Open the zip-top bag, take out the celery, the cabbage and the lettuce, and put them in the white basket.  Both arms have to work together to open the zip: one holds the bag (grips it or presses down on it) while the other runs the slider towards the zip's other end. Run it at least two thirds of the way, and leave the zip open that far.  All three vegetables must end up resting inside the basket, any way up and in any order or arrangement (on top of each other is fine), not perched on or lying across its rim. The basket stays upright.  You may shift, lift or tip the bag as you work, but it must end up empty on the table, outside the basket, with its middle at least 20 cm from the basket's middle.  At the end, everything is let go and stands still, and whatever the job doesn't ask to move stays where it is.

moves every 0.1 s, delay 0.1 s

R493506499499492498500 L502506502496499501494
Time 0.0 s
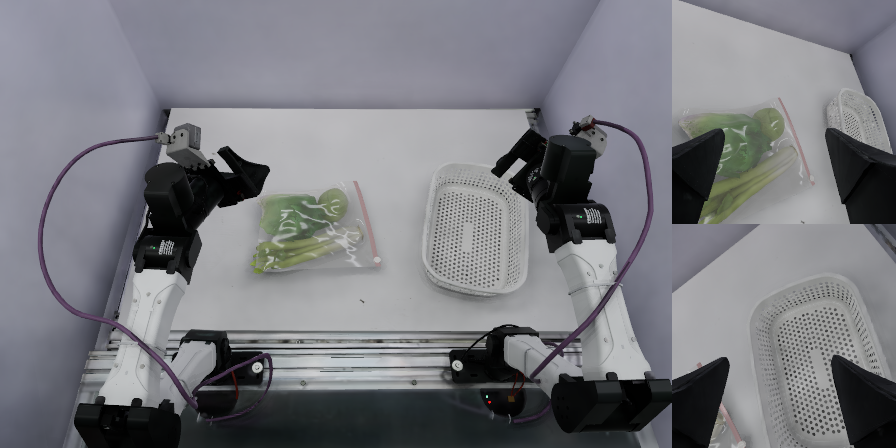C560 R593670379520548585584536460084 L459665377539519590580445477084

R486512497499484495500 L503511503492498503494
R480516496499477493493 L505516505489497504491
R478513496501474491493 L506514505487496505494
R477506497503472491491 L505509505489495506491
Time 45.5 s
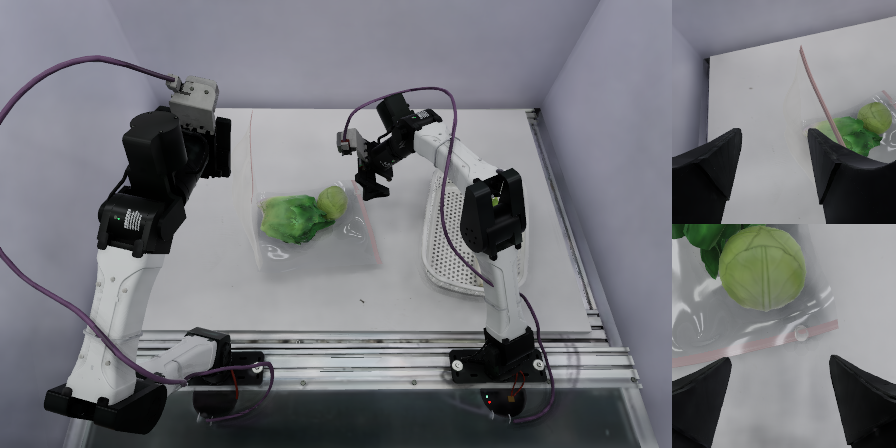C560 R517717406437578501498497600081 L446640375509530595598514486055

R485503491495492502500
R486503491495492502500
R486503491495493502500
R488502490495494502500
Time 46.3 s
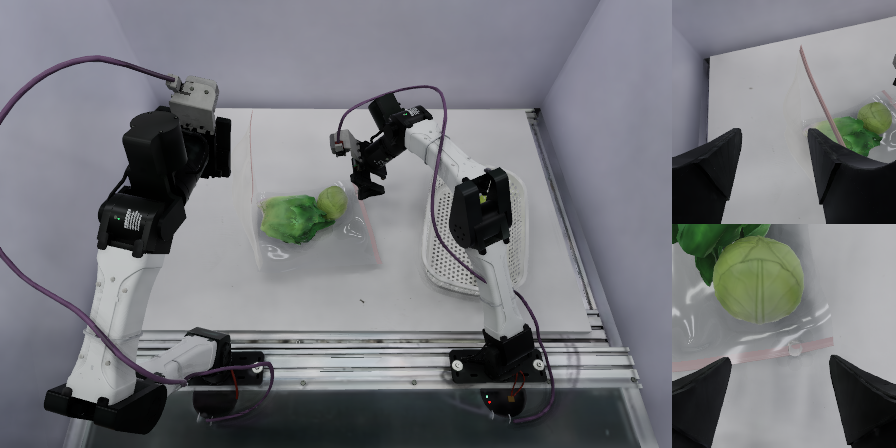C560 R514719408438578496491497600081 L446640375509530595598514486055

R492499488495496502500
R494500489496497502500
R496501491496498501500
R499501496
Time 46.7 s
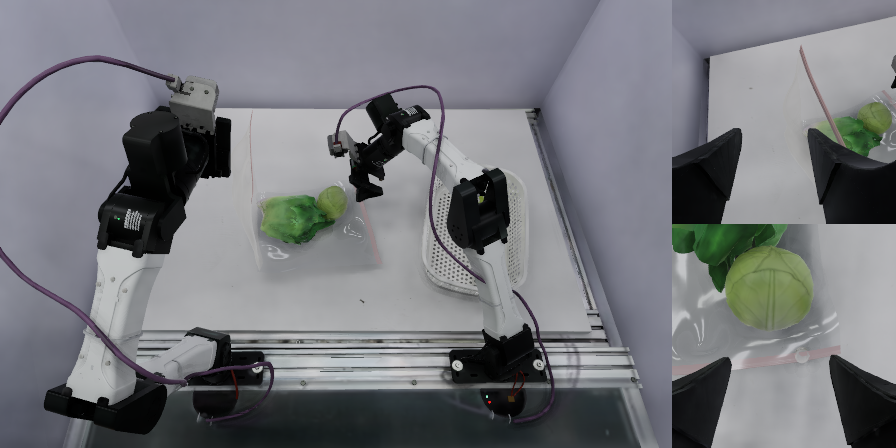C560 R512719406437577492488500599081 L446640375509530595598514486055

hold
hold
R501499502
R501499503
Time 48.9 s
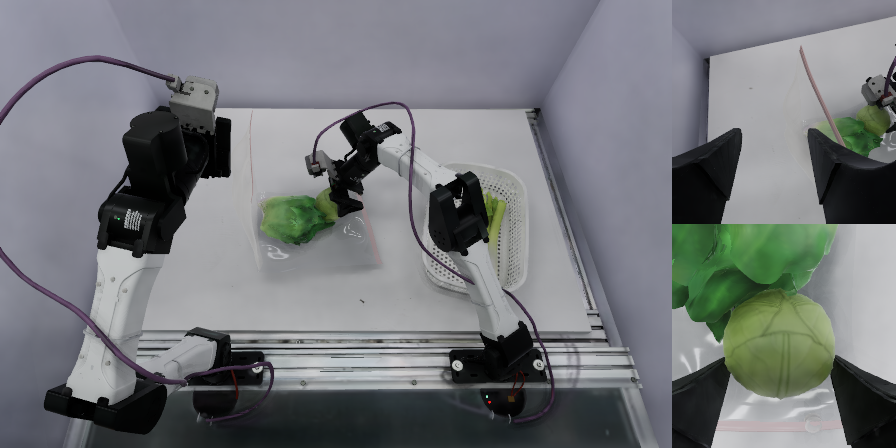C560 R500730401438577485479502598081 L446640375509530595598514486055

R502508503501502497500
R501507502501502497500
R501506501
R501505499500501499460
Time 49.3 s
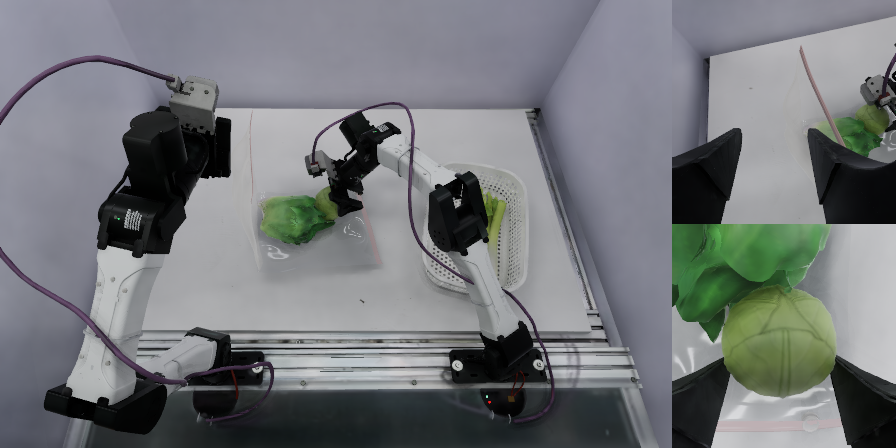C560 R500731402439578487480501598081 L446640375509530595598514486055

R501504498499500499460
R502503498499500500460
R502502498499500499460
R502502498499500499460
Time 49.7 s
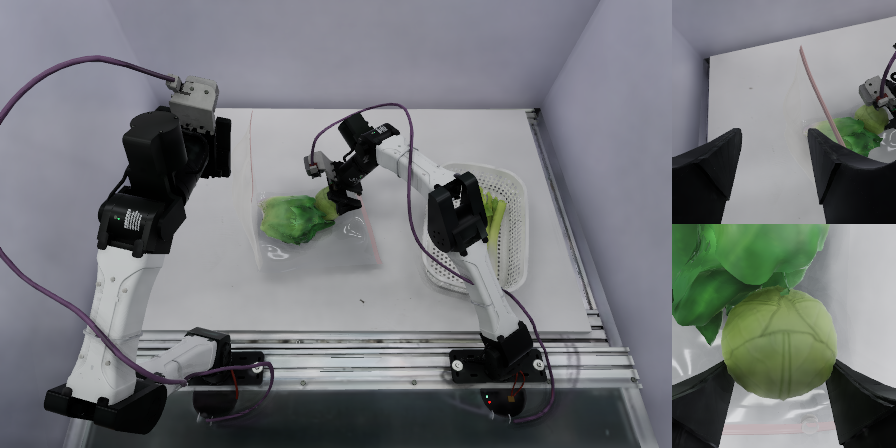C560 R500732402440579488480500598071 L446640375509530595598514486055

R502501498499500499460
R507489500499503500490
R513478501499505500490
R515459501499509503490
R515440500499512506490
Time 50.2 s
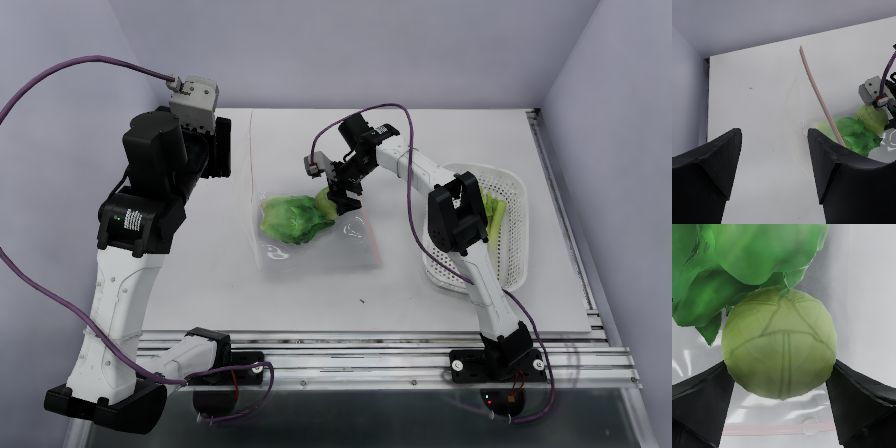C560 R500732402439579488481501598071 L446640375509530595598514486055

R516421503499515509490
R510426506502512509490
R507418506503512511490
R510422500503512511490
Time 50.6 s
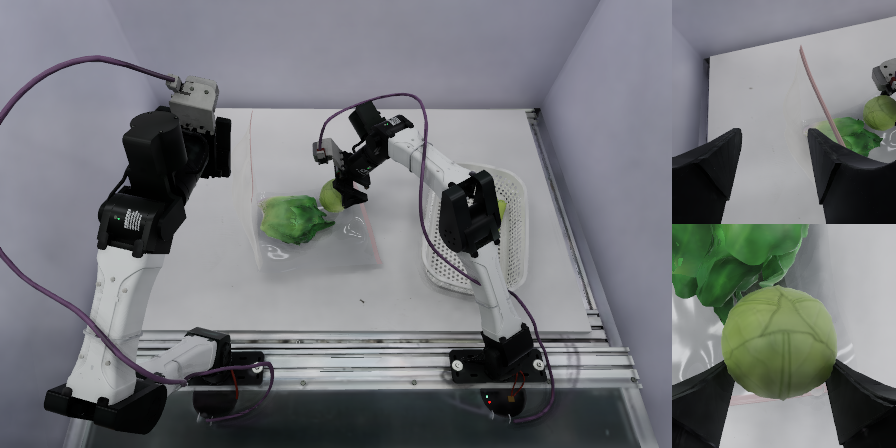C560 R505721403437577493494504600071 L446640375509530595598514486055

R515421495502514512490
R514430496503510511490
R521442491504511509490
R526458488505511506490
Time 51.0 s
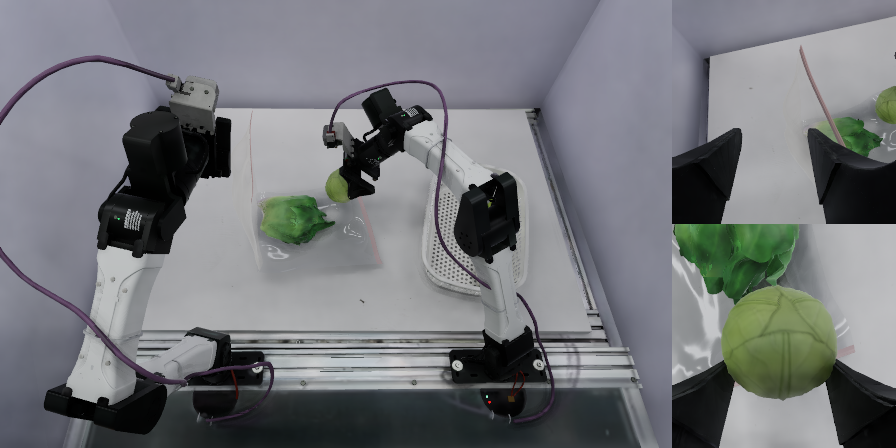C560 R509708401434575500506505600071 L446640375509530595598514486055

R530472481502512504490
R534472484505513503490
R535468490508514503490
R538470490509514502490
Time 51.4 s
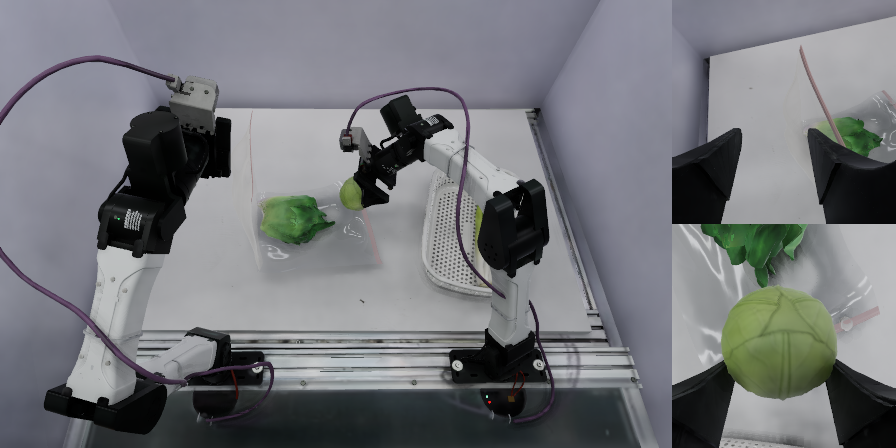C560 R519708392436576503516510598071 L446640375509530595598514486055

R539472490508514502490
R539475489508515501490
R539478488507515500490
R539480487507515500490
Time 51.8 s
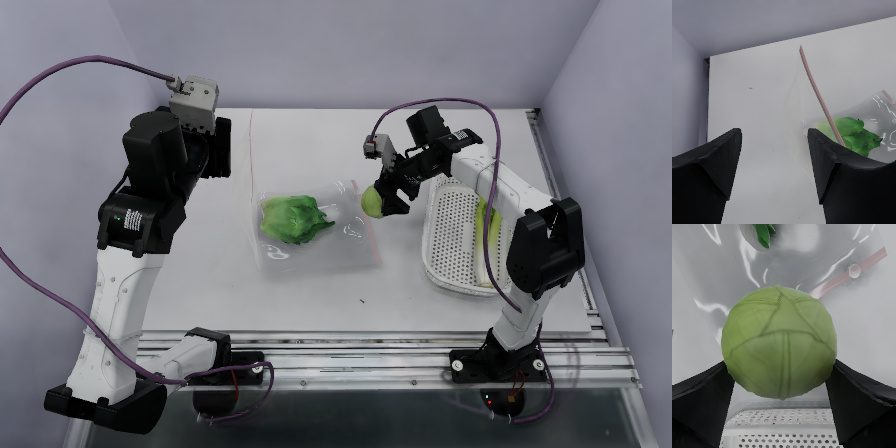C560 R531706385439578512529509595071 L446640375509530595598514486055

R540480487507514500490
R540481487507514500490
R541482487506514499490
R540484485506514499490
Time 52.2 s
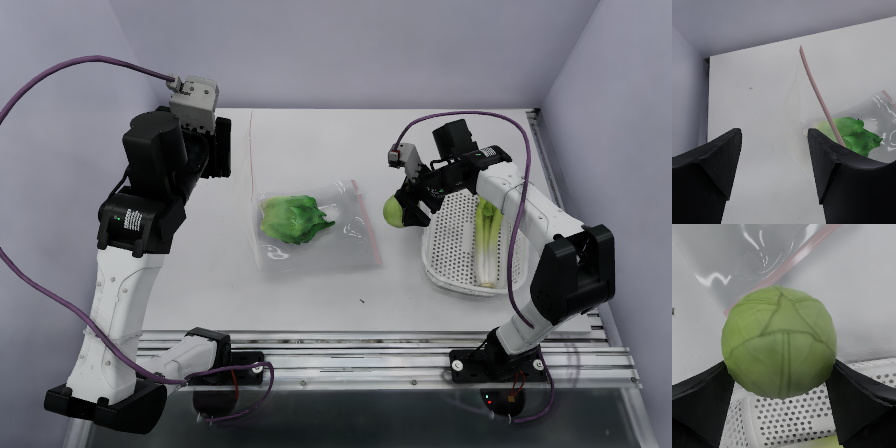C560 R544705378444580520542507590071 L446640375509530595598514486055

R540486484505514498490
R542488481504514498490
R542489480503514497490
R540490480502513497490
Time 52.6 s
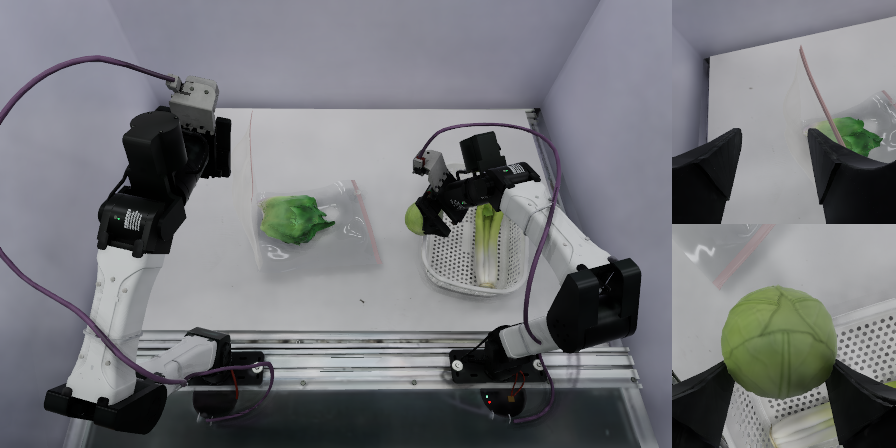C560 R556704372449581529554504584071 L446640375509530595598514486055

R530491485502510498490
R525492487502508499490
R521493488502507499490
R521493488502506499490
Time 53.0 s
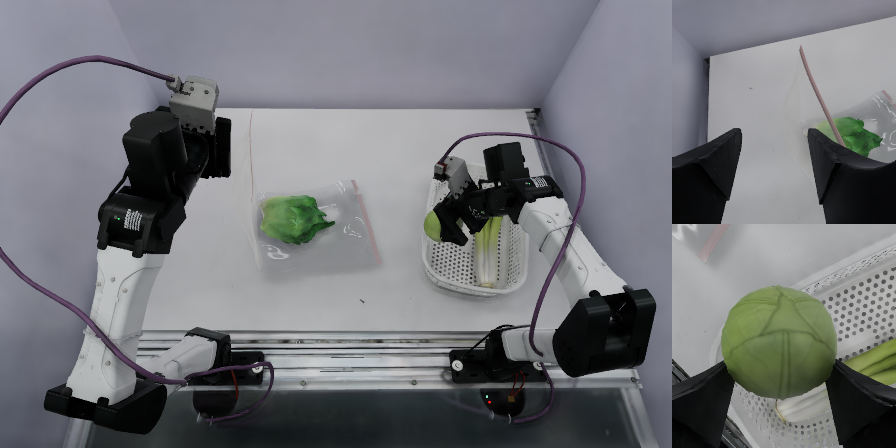C560 R565704367454583533563503578071 L446640375509530595598514486055

R518491490503505499490
R515491492503504499490
R513492493503503499490
R512493494503502498490
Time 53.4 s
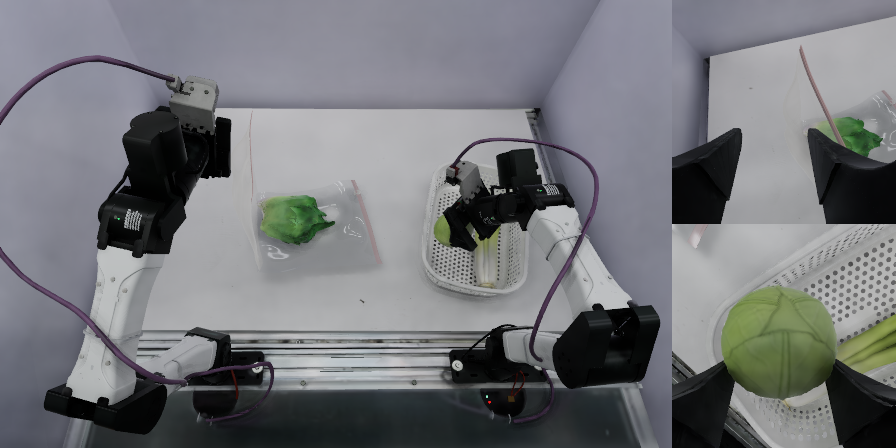C560 R570704364457583535568504574071 L446640375509530595598514486055

R512493494503502498490
R511492495504502498490
R511492495504502499490
R508492497504501499490
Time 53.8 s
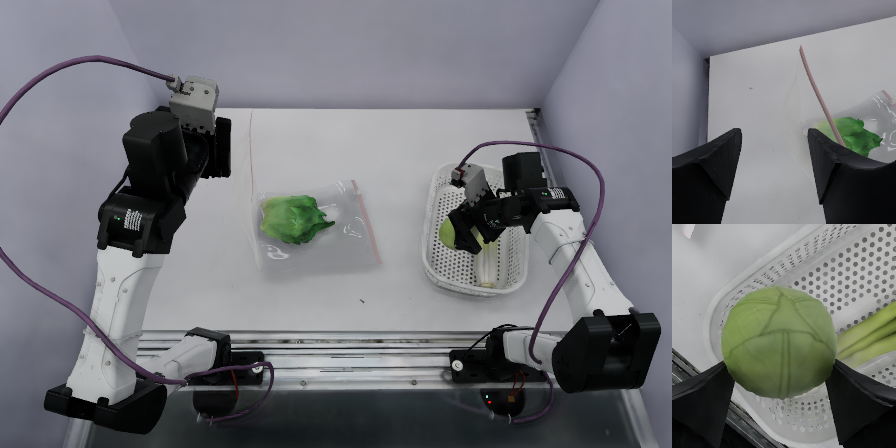C560 R573704362459584536570503571071 L446640375509530595598514486055

R506492498504500499490
R503492499504499499490
R503493500504499499490
R503492500504499500490
R503492500504499500490
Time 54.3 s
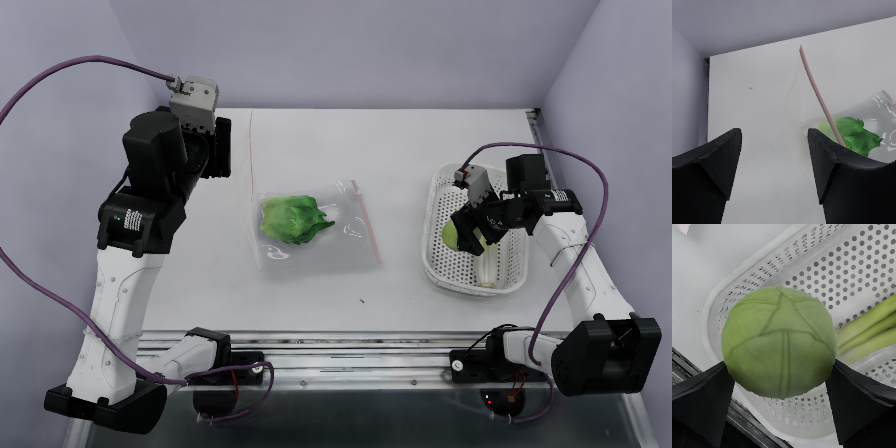C560 R574704362460584536571503571070 L446640375509530595598514486055

R502492500503500500490
R501494500
R499497501
R499498502
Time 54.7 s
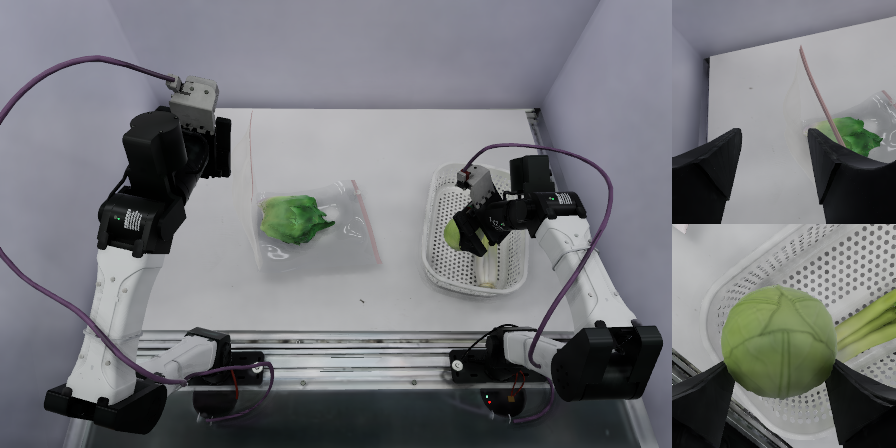C560 R575703361460584538570501571070 L446640375509530595598514486055

R499498502
R499498502
R499498502
R499498502
R499498502
R499498502
R499498502
R499498502
R499513502
R499528502
R500531501
R500542499
R499541502
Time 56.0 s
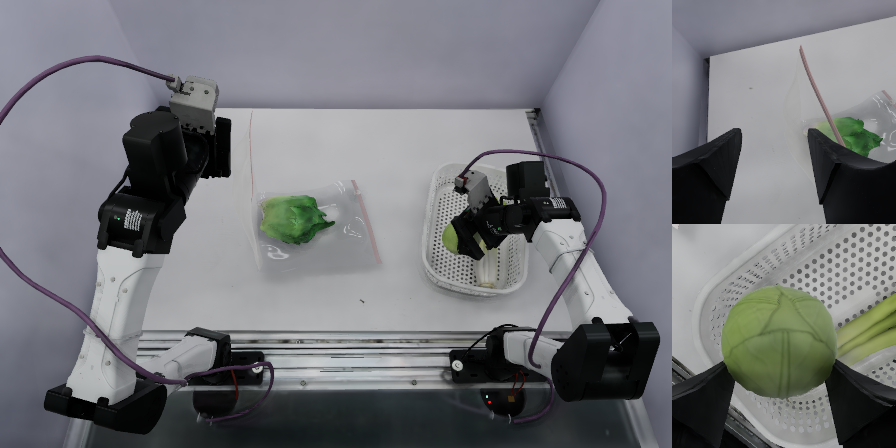C560 R575708361460584538570501571070 L446640375509530595598514486055

R499537503
R499535503
R499530504
R499531503
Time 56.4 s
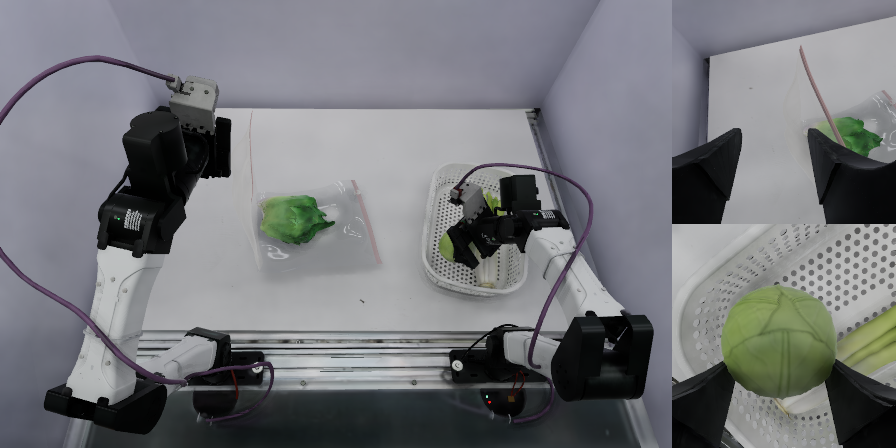C560 R575717361460584538570501571070 L446640375509530595598514486055

R499529501
R499523500
R499519500
R499518499
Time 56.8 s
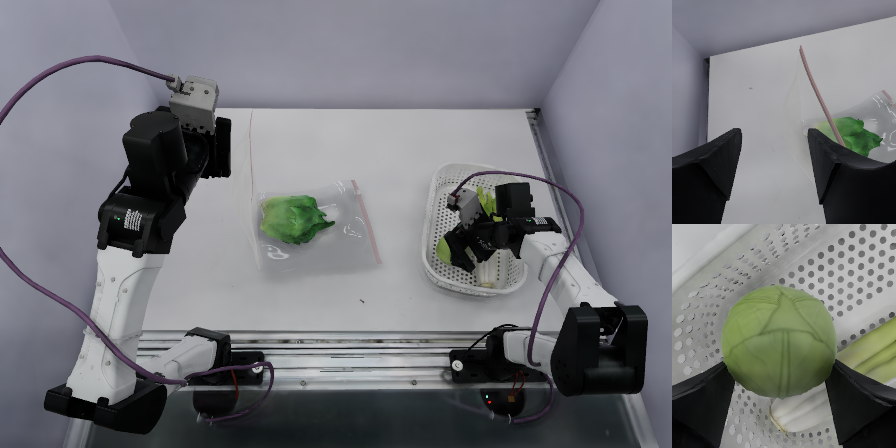C560 R575723362460583539570500571070 L446640375509530595598514486055

R500519498
R500521496
R499521496
R499520495
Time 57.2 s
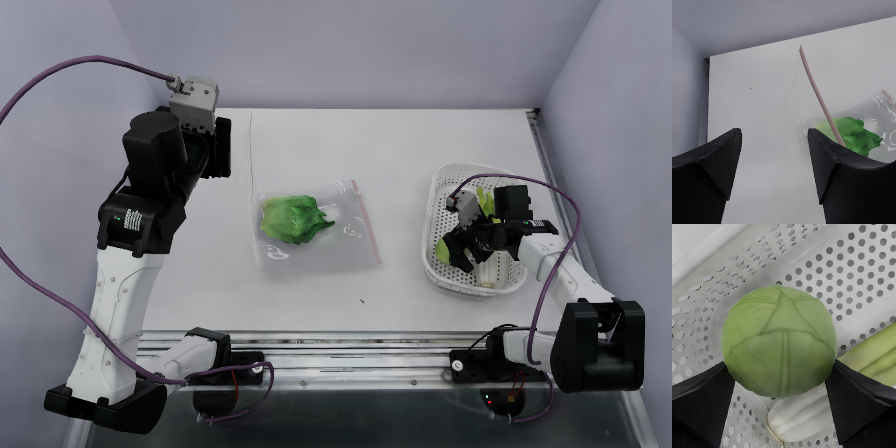C560 R575726363460583540570500571070 L446640375509530595598514486055

R500516495
R500513495
R499511495
R500511495
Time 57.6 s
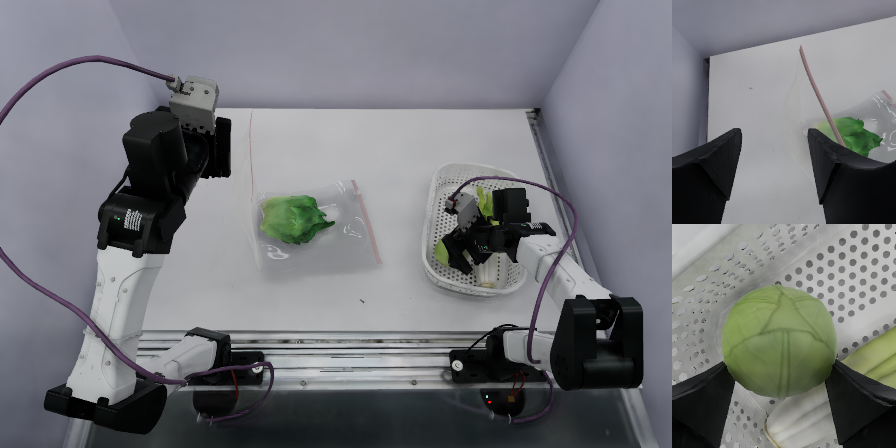C560 R575728363460583540570499571070 L446640375509530595598514486055

R500511494
R500512493
R500510494
R499506496
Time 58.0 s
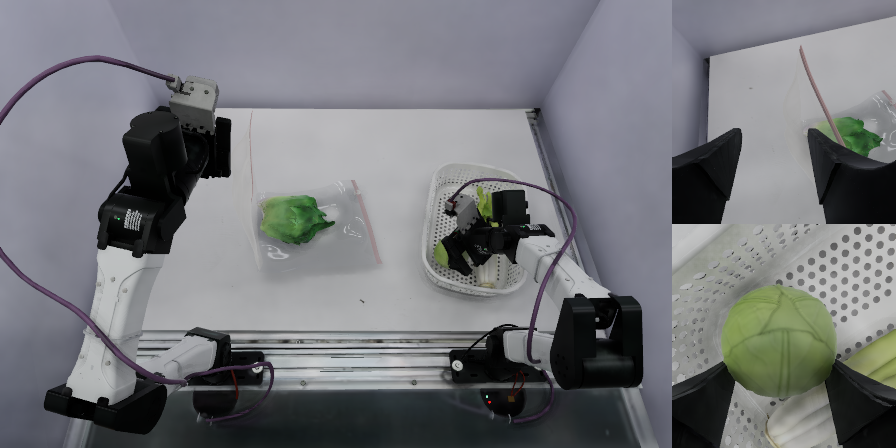C560 R575729362460583539570500571070 L446640375509530595598514486055

R499502499
hold
hold
hold
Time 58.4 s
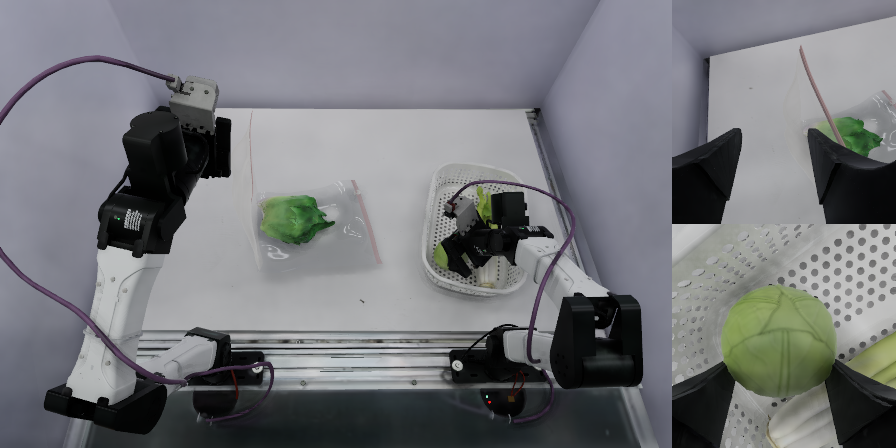C560 R575730362460583539570500571070 L446640375509530595598514486055

R500500499500499500514
R500500499500500500514
R500500499500499500514
hold
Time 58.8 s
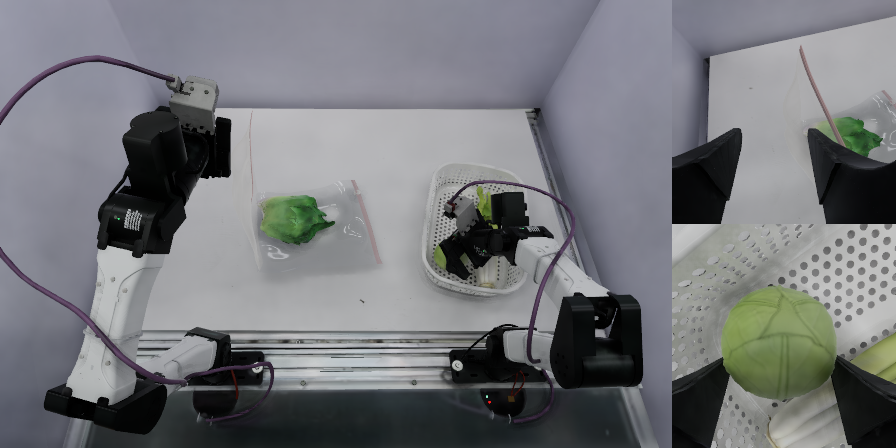C560 R575730362460583539570501571082 L446640375509530595598514486055

hold
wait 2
R507487494
R513474488
R516456484
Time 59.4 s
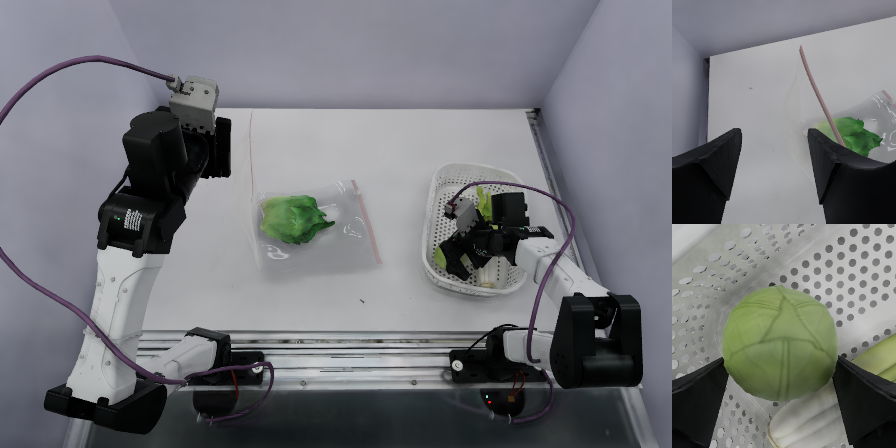C560 R575730361460583538570501571083 L446640375509530595598514486055

R514438486
R498438493503496502500
R483448494502493505500
R467470497501490508490
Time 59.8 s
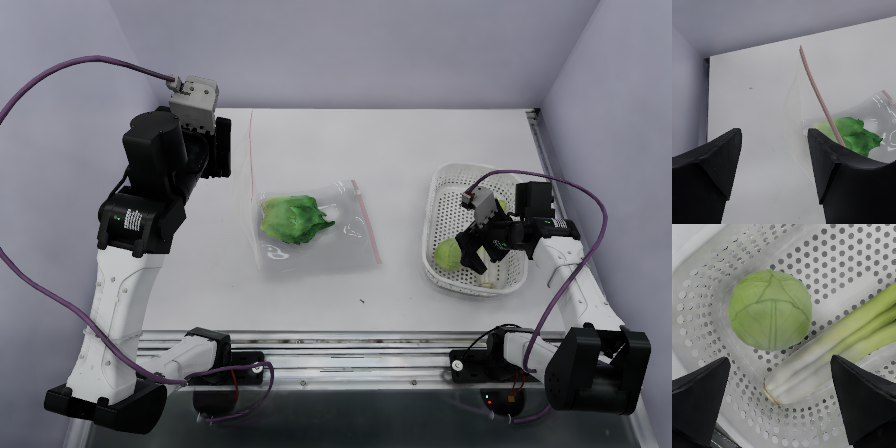C560 R579715360460581542571498571083 L446640375509530595598514486055

R457483502503489509490
R452488509505490511492
R464489513505494509500
R464491517506495509492
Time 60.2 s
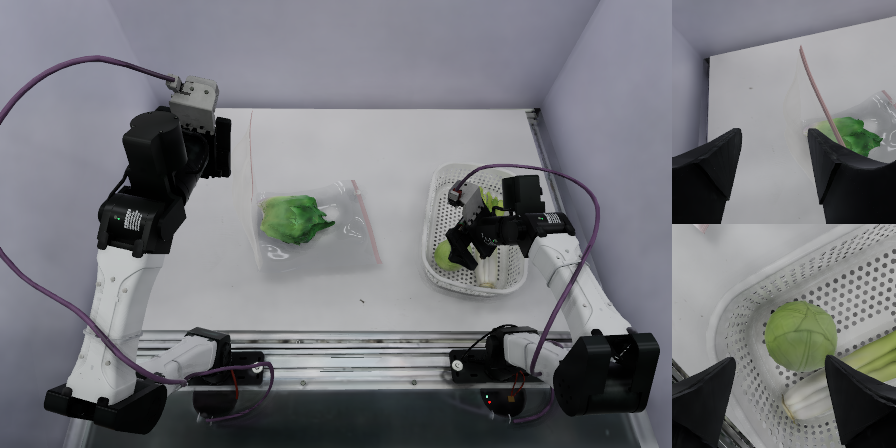C560 R568710360450577538561501579073 L446640375509530595598514486055

R462494519506495510492
R455494521508493511494
R463495517506494510500
R463494518507495510493
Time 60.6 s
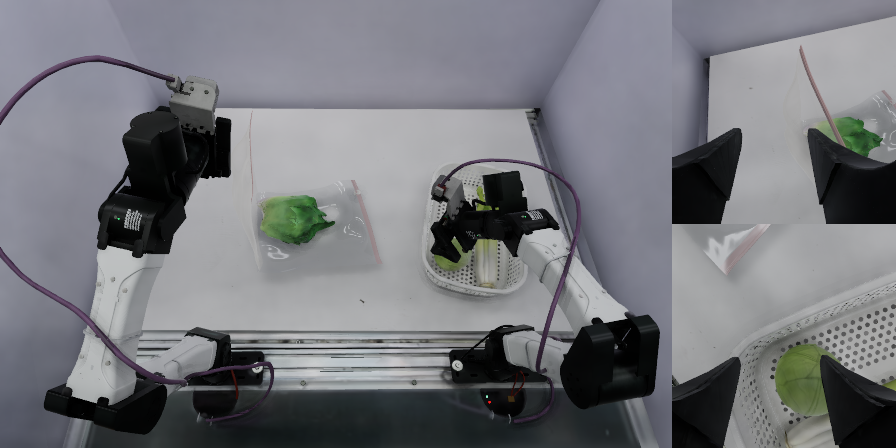C560 R557710364441572537555502583066 L446640375509530595598514486055

R460493519508494510493
R453493520509493511495
R461494516507494510500
R462493518507494511489
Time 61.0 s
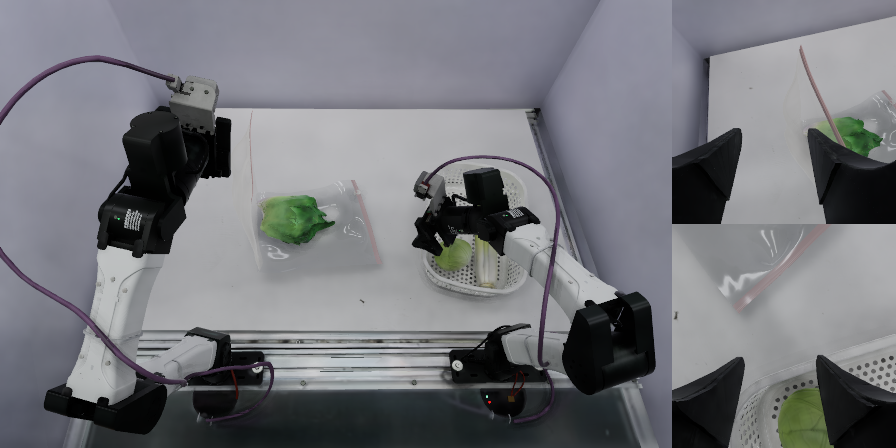C560 R546710368433565536548501588059 L446640375509530595598514486055

R460491519508494511489
R453492520509492512492
R449495520509491513500
R449496522510491513500
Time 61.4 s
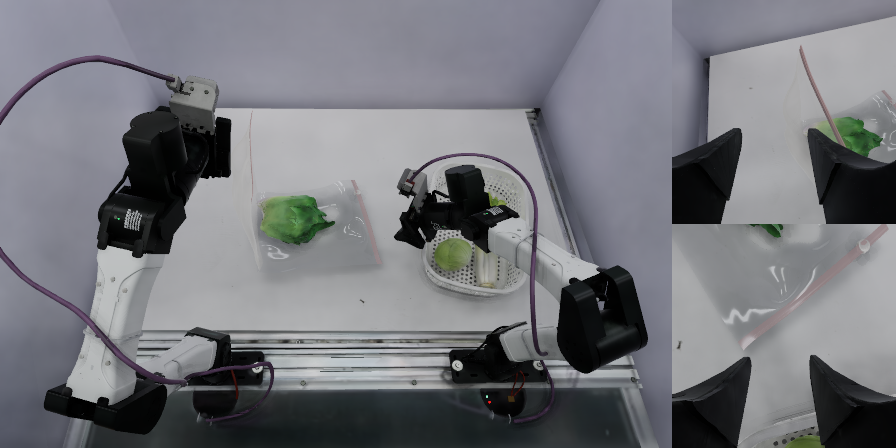C560 R536712372426558533542501591048 L446640375509530595598514486055

R453495522510493512500
R454499521510494511500
R455499521510495511500
R458498521510496510500
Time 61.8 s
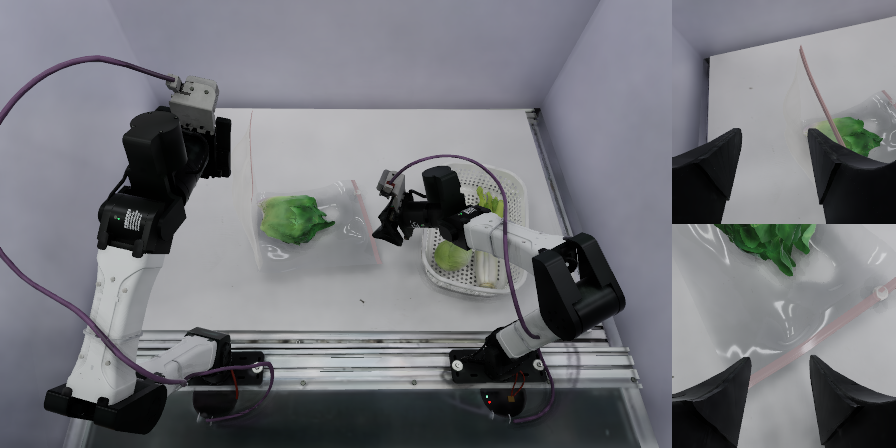C560 R523717376419551529534501594048 L446640375509530595598514486055

R468494518508497509500
R472490517508498508500
R474485517509498508500
R473486516508498508500
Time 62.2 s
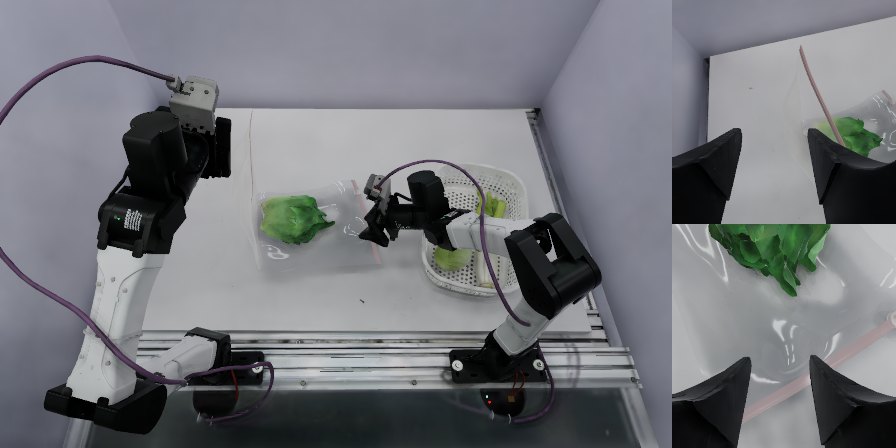C560 R516722379416547527531500595048 L446640375509530595598514486055

R475488514507498507500
R478487514507499507500
R480485513507499507500
R480484513507499506500
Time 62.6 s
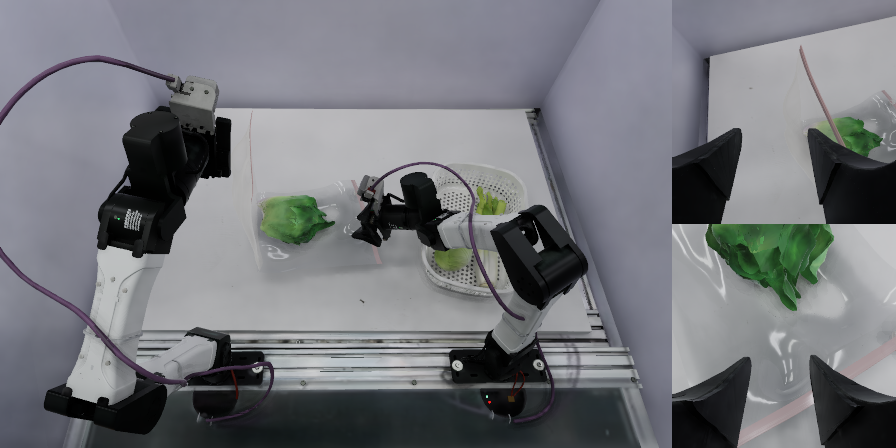C560 R513725380415545527529498596048 L446640375509530595598514486055

R480485513506499506500
R480486512506499506500
R483486511505499505500
R485485509504500505500
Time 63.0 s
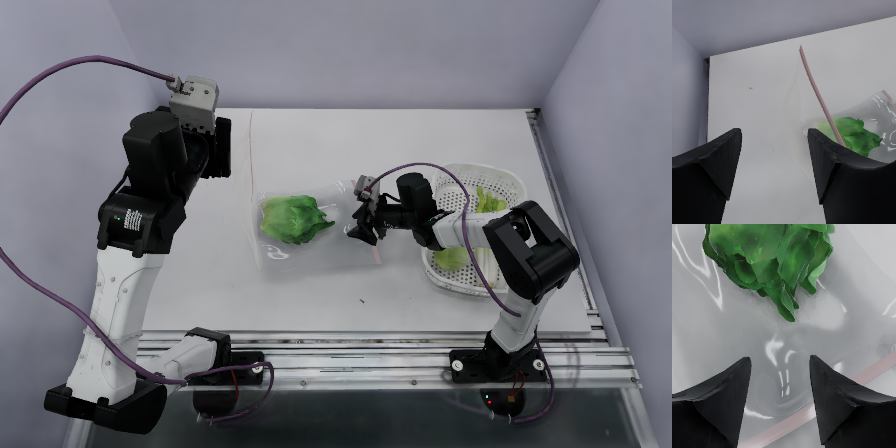C560 R510726382414543527528497596048 L446640375509530595598514486055

R487483509504500505500
R488482509505500505500
R488483508504500504500
R489484508504500504500
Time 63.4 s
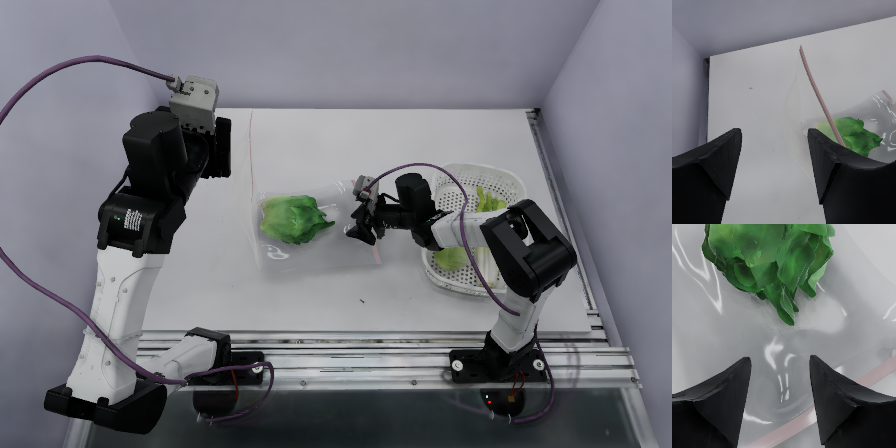C560 R509725382413542527528497596048 L446640375509530595598514486055

R490486507503500503500
R495491504502500502500
R499497502
hold
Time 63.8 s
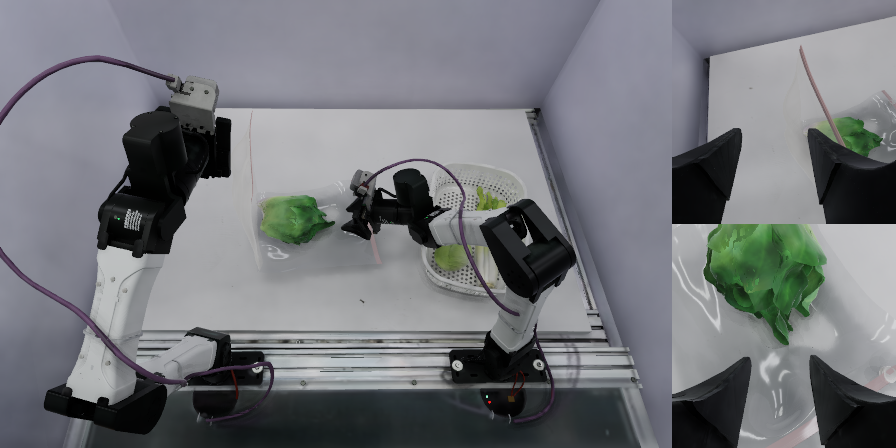C560 R506721384412538528527494596048 L446640375509530595598514486055

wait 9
R493513502500499499500
R485524505500498499500
R479531507500496500500
R476530508501496501500
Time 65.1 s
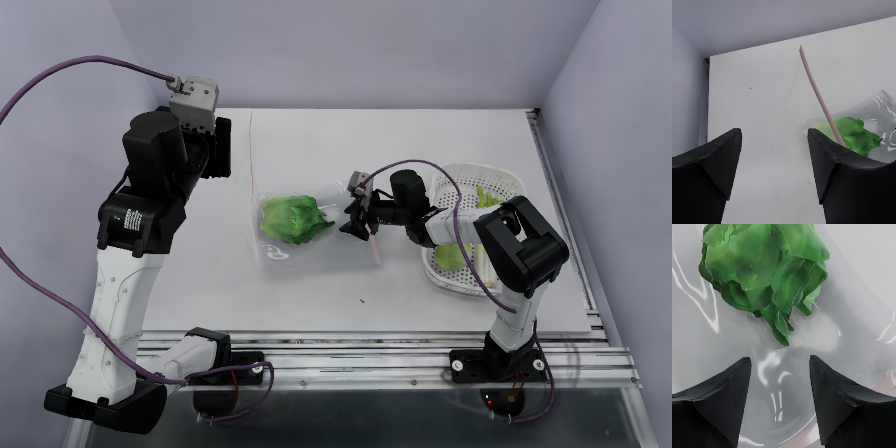C560 R504726385412540526526496596048 L446640375509530595598514486055

R476516509504497502500
R474503510506498503500
R473496510506499503500
R474495510505500503500
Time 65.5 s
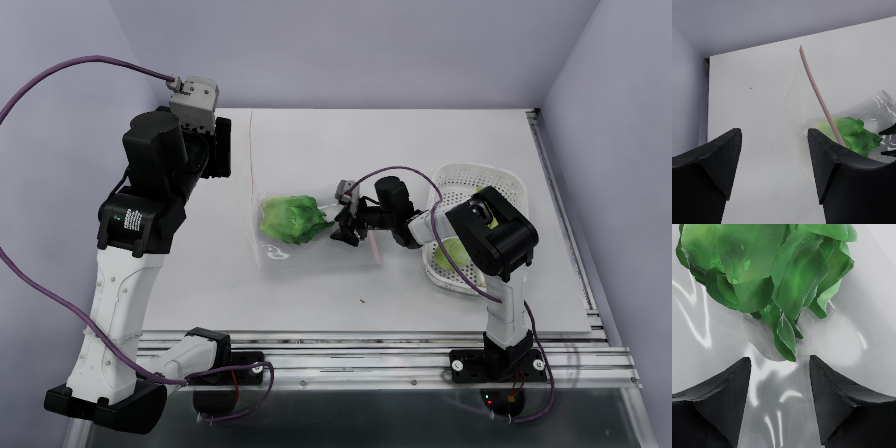C560 R498735386411541522523498597048 L446640375509530595598514486055

R477499510503501502500
R479502509502502501500
R486502507502502501500
R492499506502502501500
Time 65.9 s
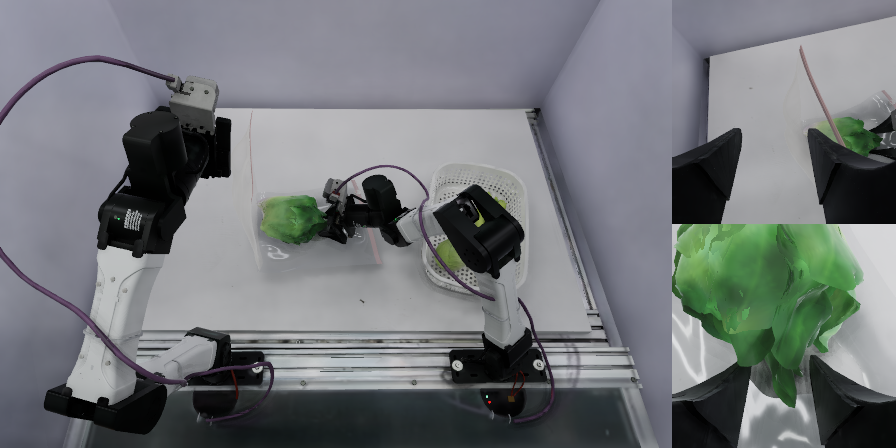C560 R491736388410539521521496598048 L446640375509530595598514486055

R497498505502503501500
R498496505502503501500
R498496505502503501500
R498496504
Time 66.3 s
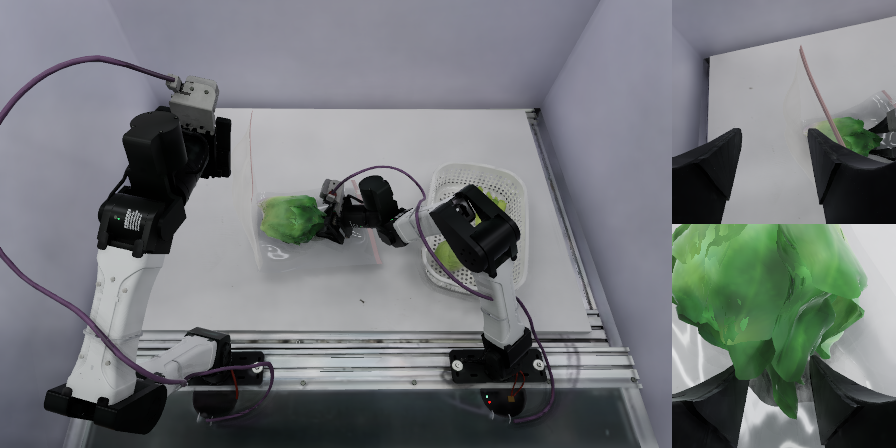C560 R490736388411539522522496597048 L446640375509530595598514486055

R498497503502501501460
R499497502501501501460
R499498501501500500463
R499499501500500500473
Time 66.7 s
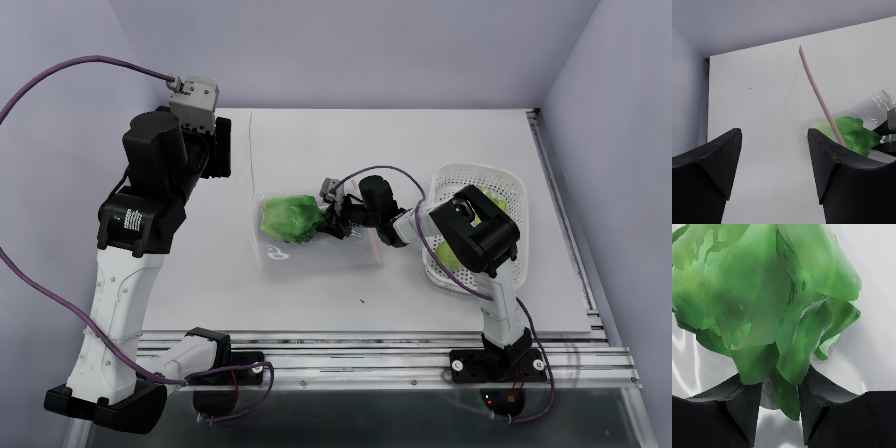C560 R490735389411538524523495597027 L446640375509530595598514486055

R499499501500500500473
R500499500500500500473
R503489499
R506479498
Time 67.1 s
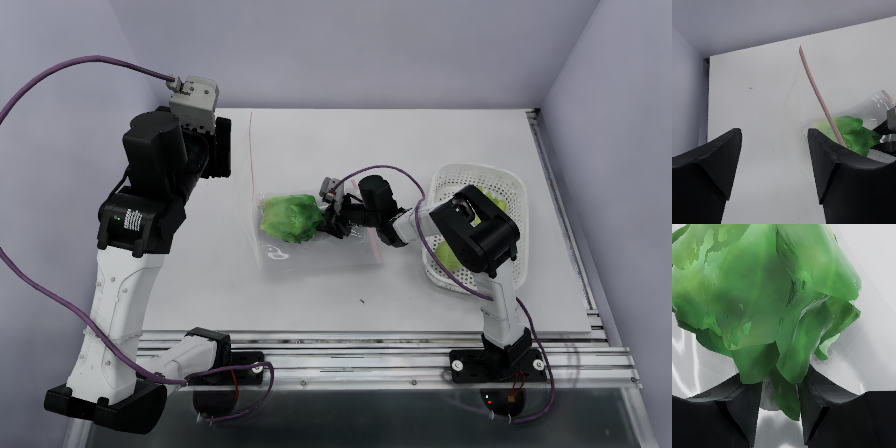C560 R489735389411538524524494597027 L446640375509530595598514486055

R510463498500500501490
R513446497501500502490
R515430497502499504490
R518424497502499505490
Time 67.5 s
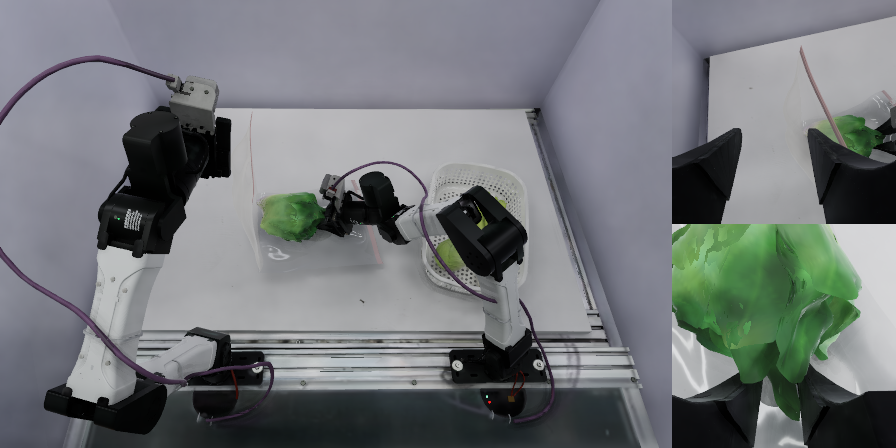C560 R490729388411539524524495597027 L446640375509530595598514486055

R522429496501499505490
R525435494499498504490
R532448491498503503490
R539458489498507503490
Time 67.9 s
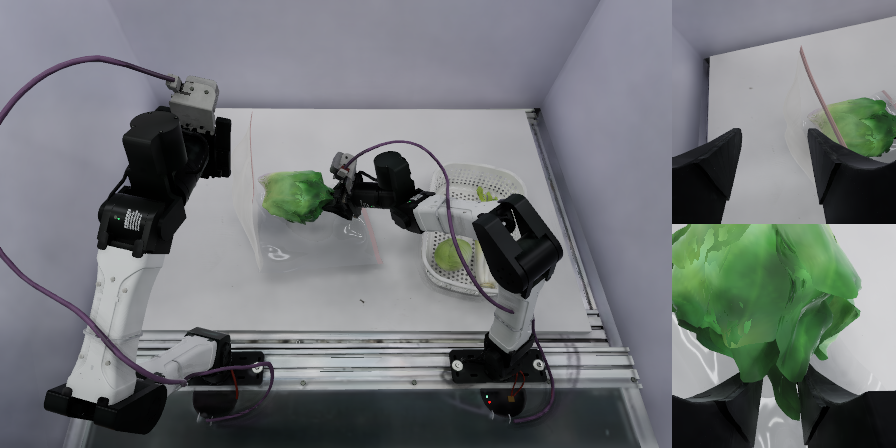C560 R495709389410533527525492596027 L446640375509530595598514486055

R533472489498507502490
R540489488497511500490
R544503489496515499490
R550510489495518498490
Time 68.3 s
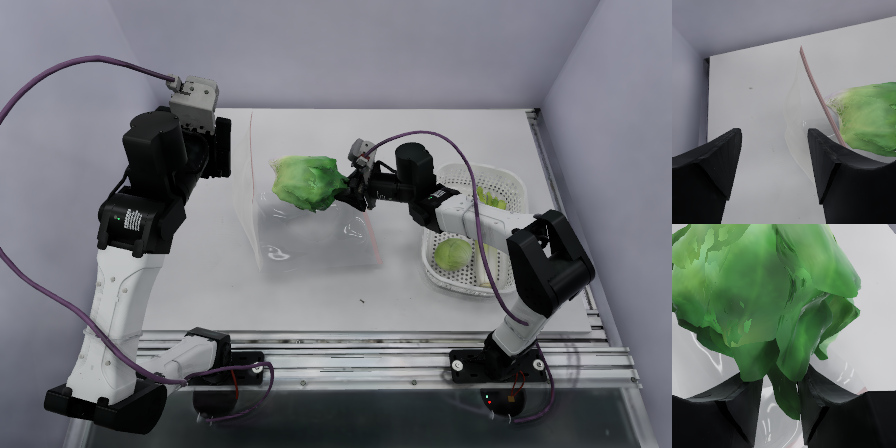C560 R503698387410529533532492594027 L446640375509530595598514486055

R554504492497520499490
R554496495500521500490
R553497495500521501490
R554500494500521500490
